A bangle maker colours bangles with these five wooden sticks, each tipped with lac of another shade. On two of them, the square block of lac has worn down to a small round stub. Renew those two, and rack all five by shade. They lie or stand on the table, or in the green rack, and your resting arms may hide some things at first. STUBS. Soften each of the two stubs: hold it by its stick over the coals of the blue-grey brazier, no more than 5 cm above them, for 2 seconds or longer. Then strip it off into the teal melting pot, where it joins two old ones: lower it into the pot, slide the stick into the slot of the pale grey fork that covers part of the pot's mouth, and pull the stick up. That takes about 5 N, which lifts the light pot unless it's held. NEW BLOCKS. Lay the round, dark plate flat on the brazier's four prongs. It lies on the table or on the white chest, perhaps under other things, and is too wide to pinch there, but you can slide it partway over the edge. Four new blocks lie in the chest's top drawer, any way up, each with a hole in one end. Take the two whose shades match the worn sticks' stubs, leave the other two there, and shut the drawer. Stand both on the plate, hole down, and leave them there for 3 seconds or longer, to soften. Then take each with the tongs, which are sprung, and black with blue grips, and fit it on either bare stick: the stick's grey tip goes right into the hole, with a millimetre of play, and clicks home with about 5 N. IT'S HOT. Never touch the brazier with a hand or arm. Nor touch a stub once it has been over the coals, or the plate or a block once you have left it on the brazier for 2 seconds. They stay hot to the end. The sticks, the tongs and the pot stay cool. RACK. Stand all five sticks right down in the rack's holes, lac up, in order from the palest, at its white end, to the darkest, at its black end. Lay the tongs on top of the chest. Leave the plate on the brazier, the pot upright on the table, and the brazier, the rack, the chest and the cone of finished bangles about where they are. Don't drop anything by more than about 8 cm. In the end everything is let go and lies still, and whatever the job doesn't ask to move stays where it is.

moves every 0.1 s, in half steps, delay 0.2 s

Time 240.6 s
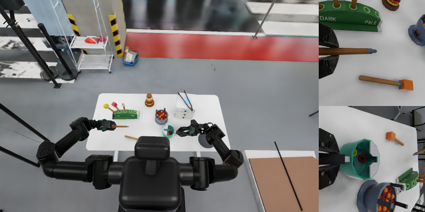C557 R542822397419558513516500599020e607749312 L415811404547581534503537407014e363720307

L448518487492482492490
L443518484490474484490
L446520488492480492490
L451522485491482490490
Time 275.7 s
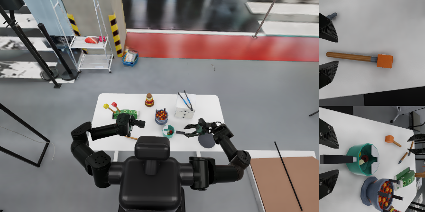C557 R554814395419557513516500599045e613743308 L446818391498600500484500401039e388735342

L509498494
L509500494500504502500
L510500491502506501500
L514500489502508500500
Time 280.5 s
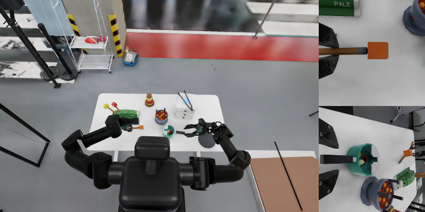C557 R554814395419557513516500599045e613743308 L447815403523594525506524403014e379740329

L488478548518476479490
L488480546518476479490
L488480544517476478490
L487482542517476478490
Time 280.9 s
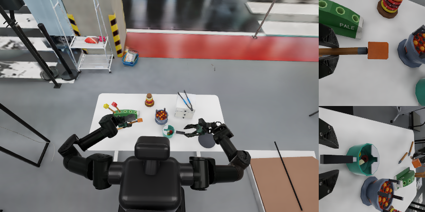C557 R554814395419557513516500599045e613743308 L446810414532585541526534410014e377743322

L487482540517476478490
L488482538517478478490
L486482538515478478490
L488482536515476478490
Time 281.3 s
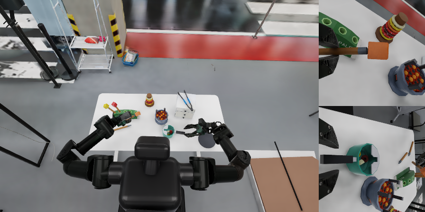C557 R554814395419557513516500599045e613743308 L443806423536573558547540421014e377747315

L487482534517476478490e521542464
L488482529517478476490e524542464
L486484528517476476490
L484482528517476478490
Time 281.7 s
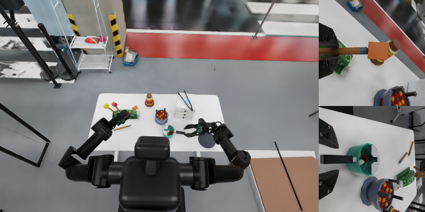C557 R554814395419557513516500599045e613743308 L440801431536558573566540436014e380753309

L485484526515476476490
L485484524515476476490
L485482524517476476490
L485484522517476476490
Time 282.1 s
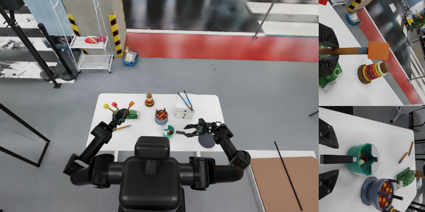C557 R554814395419557513516500599045e613743308 L437797437530543585582534454014e385761303

L484486520515476478490
L486486518515476478490
L488486517515476476490
L487490515515476476490
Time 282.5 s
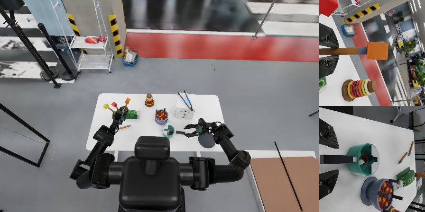C557 R554814395419557513516500599045e613743308 L433793442520527594593525473014e394768299

L487494513515476476490
L486498511513476476490
L490504509512478479490
L493504506510480481490
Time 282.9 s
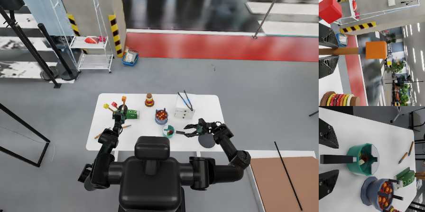C557 R554814395419557513516500599045e613743308 L430791445506514599599510492014e404774297

L499512502504488489490
L502512501
L500510502
L502510501
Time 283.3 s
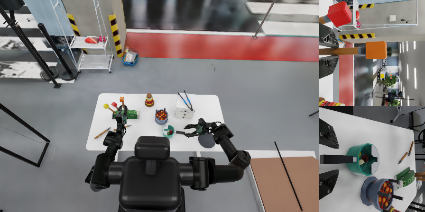C557 R554814395419557513516500599045e613743308 L429793446496509599600500504014e412778297

L504512501e493496506
L505510503e491496506
L502504501
L502498501
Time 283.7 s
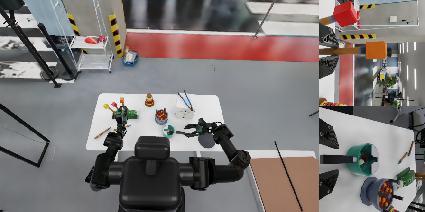C557 R554814395419557513516500599045e613743308 L428796446496509599600500504014e412778297

L502496501
L502496501
L502496501
L502496501
L502496501
hold
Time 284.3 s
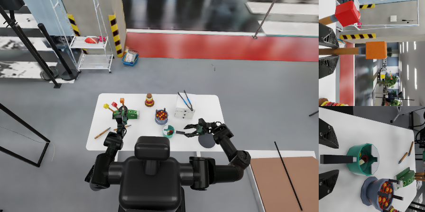C557 R554814395419557513516500599045e613743308 L429796446496509600600500504014e411778298

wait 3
L501502498502500501490
L501506498504502501490
L501516498
L500522498
L500516498
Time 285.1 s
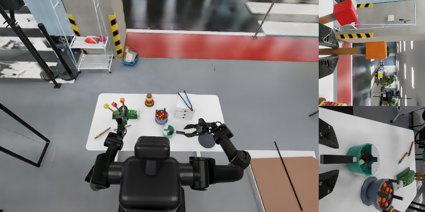C557 R554814395419557513516500599045e613743308 L429796446497507600600500503014e412778298

L500514498
L500514500
L500516500
L500508500e491496506
